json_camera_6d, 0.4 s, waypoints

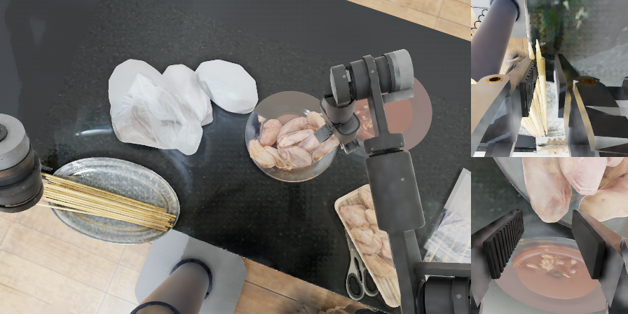R 251 -50 799, 29 17 94, -48 -83 29, 44. L -476 37 812, 51 30 81, 29 -94 16, 15. Camera 832, 0 -17 -99
{"right": {"position": [0.251, -0.050, 0.799], "rotation": [-0.831, 0.533, 0.161, -0.476, -0.830, 0.292], "gripper": 0.044}, "left": {"position": [-0.476, 0.037, 0.812], "rotation": [-0.812, -0.154, 0.562, 0.291, -0.943, 0.163], "gripper": 0.015}}

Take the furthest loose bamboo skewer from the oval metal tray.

{"right": {"position": [0.251, -0.050, 0.799], "rotation": [-0.831, 0.533, 0.161, -0.476, -0.830, 0.292], "gripper": 0.045}, "left": {"position": [-0.475, 0.039, 0.813], "rotation": [-0.810, -0.154, 0.566, 0.292, -0.943, 0.162], "gripper": 0.000}}
